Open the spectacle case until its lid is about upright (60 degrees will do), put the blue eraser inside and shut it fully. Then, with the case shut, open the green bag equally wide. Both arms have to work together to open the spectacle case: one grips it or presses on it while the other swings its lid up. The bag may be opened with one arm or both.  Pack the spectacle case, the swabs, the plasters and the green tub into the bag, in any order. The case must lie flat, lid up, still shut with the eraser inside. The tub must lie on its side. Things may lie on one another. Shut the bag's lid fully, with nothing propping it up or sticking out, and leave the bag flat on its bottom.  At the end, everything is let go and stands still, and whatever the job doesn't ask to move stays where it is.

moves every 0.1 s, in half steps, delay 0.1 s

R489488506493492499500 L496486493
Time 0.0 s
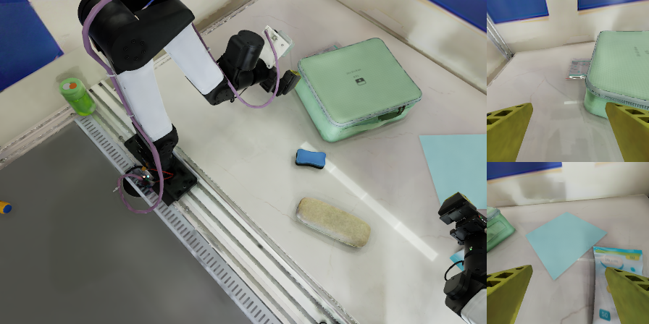C564 R624651299553543573577514437093 L527651396566538565567510426093

R475478512489486497500 L490474488
R445462514479470493500 L485446469501504499500
R423442523473454488500 L483424454501506496500
R394446518464440485500 L508426414498530493500
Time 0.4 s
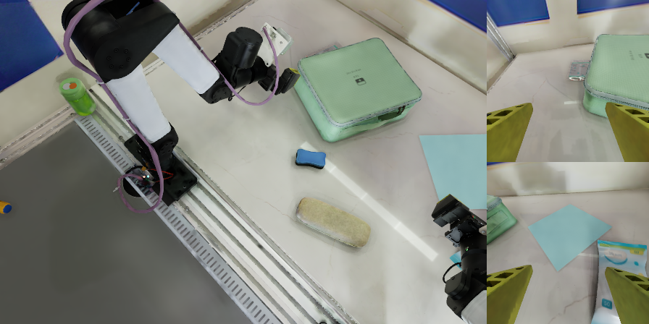C564 R617649299546550573582508443093 L526643393568535565566510425093

R371470507454430487500 L531446383493550493500
R358498492449422490490 L555484361487568496500
R355510481446418490490 L570504351486580495500
R362508477452416490495 L570510348487586493492
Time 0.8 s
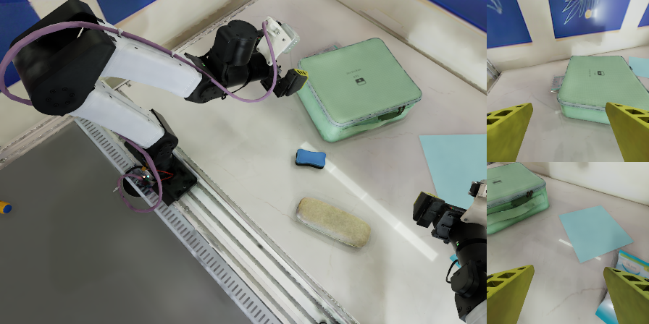C564 R599645300525563574596493474084 L532634376584531544545504411093

R364500475457412490500 L567502346490590488492
R372492475462410491500 L558492343494592483495
R375486475466410492500 L551480339498592476500
R381482478470408494500 L536470338499594472500
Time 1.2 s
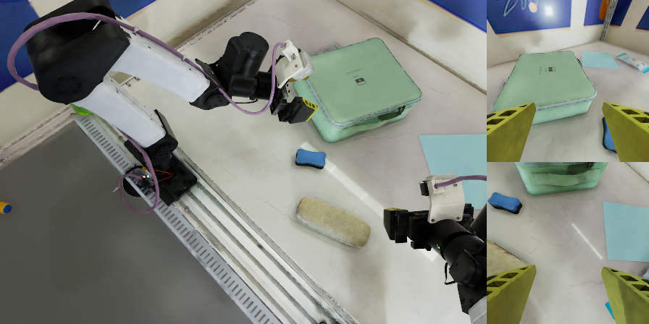C564 R580645298500577564598486517084 L541638355595531504506494400085

R383488477472406498500 L521466338501594467500
R388496479470406502500 L499462342501594467500
R389498480473406505500 L485460342502594466500
R393504479476408508500 L468458354502590466500
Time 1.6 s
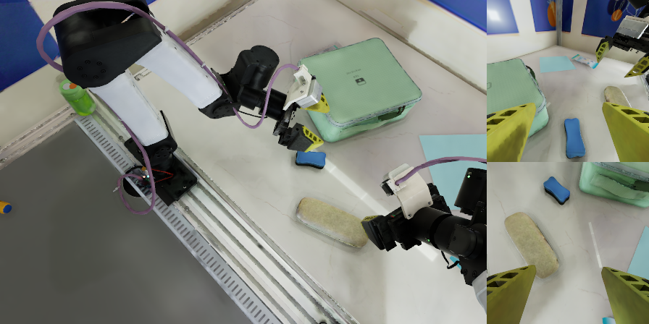C564 R565645297477586546580489559084 L543637333590521462464491407085

R399510476480412509500 L457462362501586467500
R414516468485428510500 L455466391501572470500
R428518465489442512500 L455468411502560474500
R451506470493462513500 L467474444502542480500
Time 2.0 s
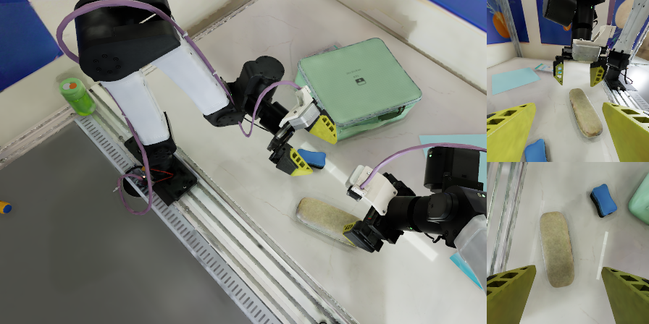C564 R554649295463589528554496584084 L538634317574511433433494426085

R466498478495476511500 L477482467502528486500
R476492482496486510500 L487486482503516489500
R477490484496490510500 L493490487503512491500
R478490485496490510500 L496492490503510491500
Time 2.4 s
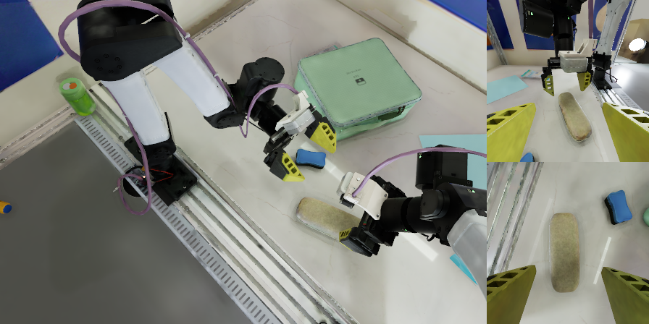C564 R553650294461588525548496588084 L536633314568509428428496431085

R478490485495492511500 L496494490503508491500
R481492488495494509500 L497494492503506494500
R487492493497496506500 L498494496503504494500
R493494499 L500494497
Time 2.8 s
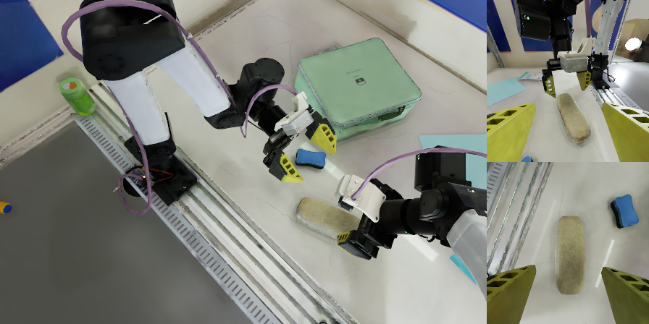C564 R550649292457587522545499589084 L536632313566508425425499434085

L500496500
L501496501
L501496501
L501496501
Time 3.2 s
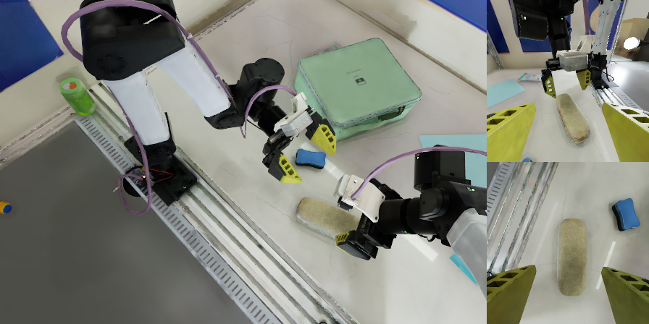C564 R550648292456587522544500590084 L536632313566507425425500434085

L503496503
L501496501
L501496501
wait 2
R503518506
R503534508
R503554511
R503570511
R502570507
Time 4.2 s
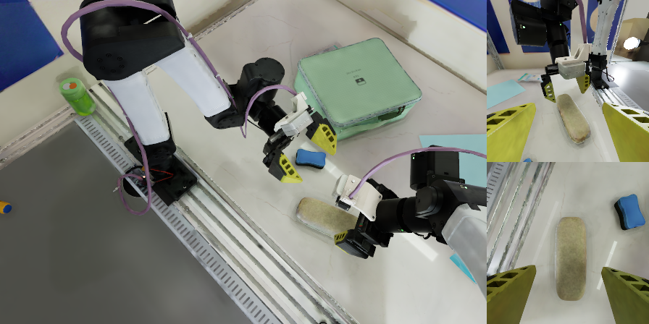C564 R550654293456587520544501590084 L536632313566507425425500434085

R502560507
R502546507507500498500
R503538506507500498500
R501528501
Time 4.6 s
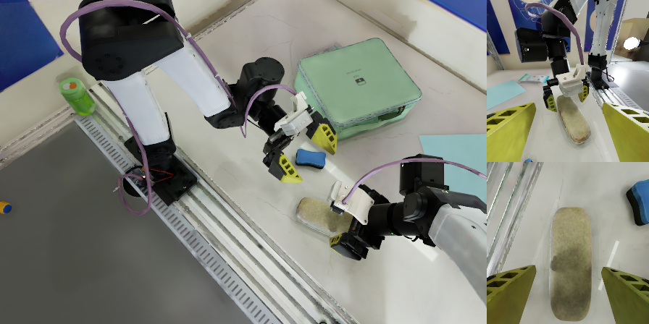C564 R550661293456587520544501590084 L536632313566507425425500434085

R501520501
R501514499
R501514496
R500512494500500500495
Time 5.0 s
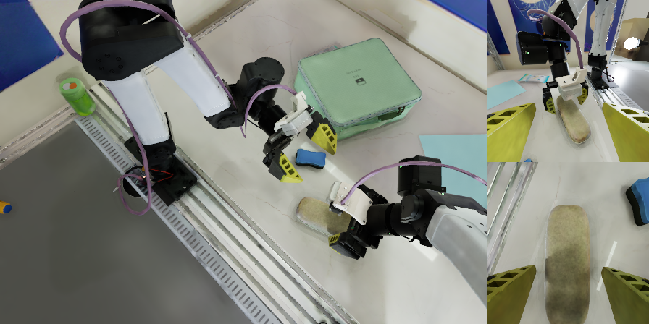C564 R550662294456587522544500590084 L536632313566507425425500434085

R498512493500500500495
R500512494499500499493
R500508494500500500493
R501504499500500500493
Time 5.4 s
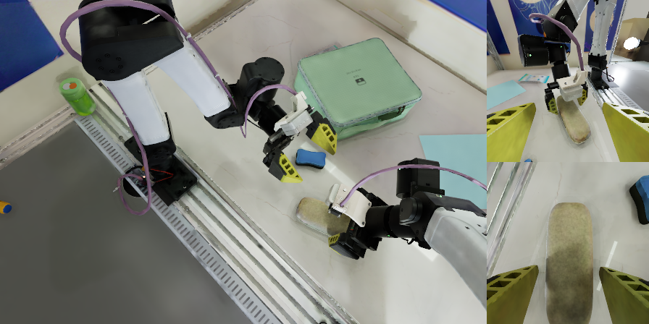C564 R550664293456587521544500590074 L536632313566507425425500434085

R501502499500500500493
R501498501500500500493
R501498501500500500493
R500498500500500500493
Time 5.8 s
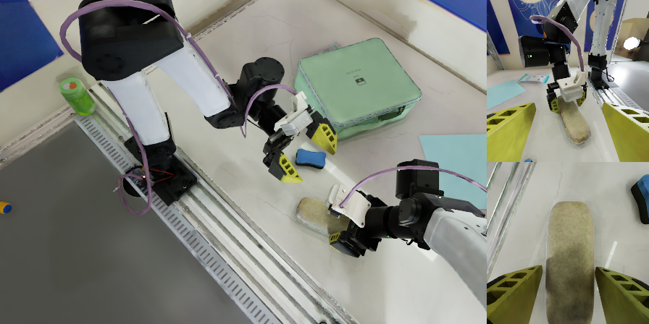C564 R550664293456587522544500590064 L536632313566507425425500434085

R500498500500500500493
R500500500500500500493
R500500500500500500495
R500500500500500500495
